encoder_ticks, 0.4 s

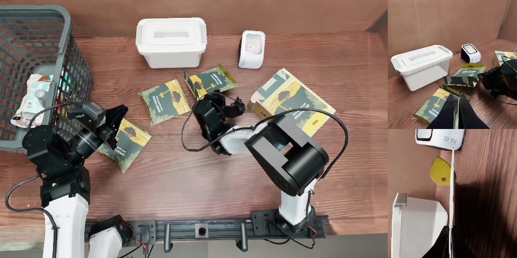R joints 35 117 49 34 46 101, 440 -86 68, 90 -23 -36, -40 -13 -91, 2. L joints 17 56 31 9 57 12, 307 189 266, 74 -66 -14, -66 -75 2, 0. Camera 60 29 792, 33 -3 -94, -8 -100 0
2450,3382,2606,2437,2571,3199,2,2238,2685,2402,2155,2699,2181,0

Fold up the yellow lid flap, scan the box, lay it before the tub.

2446,3414,2609,2479,2576,3197,0,2238,2685,2402,2155,2699,2181,0
